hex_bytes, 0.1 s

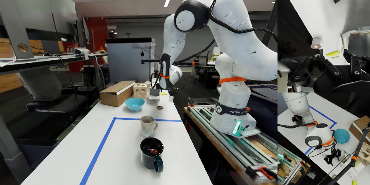R 243 367 976, 20 83 52, -93 0 36, 61. Camera 496, 0 36 93, 100 1 0

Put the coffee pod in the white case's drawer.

7B578E87F80684C8184D5
